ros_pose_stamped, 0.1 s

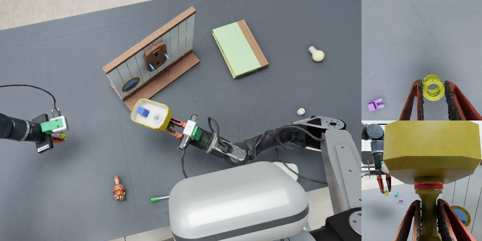R 381 61 228, 61 78 15, 78 -62 5, 14. L 451 396 125, -1 -34 -94, -100 -5 2, 21. Camera 164 69 1029, 26 -7 -96, -25 -97 0
right_pose: {position: {x: 0.3808, y: 0.0608, z: 0.2285}, orientation: {x: -0.579, y: -0.302, z: -0.689, w: 0.313}}
right_gripper: {position: 0.0139}
left_pose: {position: {x: 0.4505, y: 0.3963, z: 0.1246}, orientation: {x: 0.714, y: -0.679, z: 0.117, w: 0.126}}
left_gripper: {position: 0.0209}

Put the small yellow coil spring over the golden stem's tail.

right_pose: {position: {x: 0.4170, y: 0.0883, z: 0.2065}, orientation: {x: -0.571, y: -0.333, z: -0.702, w: 0.264}}
right_gripper: {position: 0.0000}
left_pose: {position: {x: 0.4513, y: 0.3588, z: 0.1713}, orientation: {x: 0.689, y: -0.697, z: 0.133, w: 0.146}}
left_gripper: {position: 0.0010}
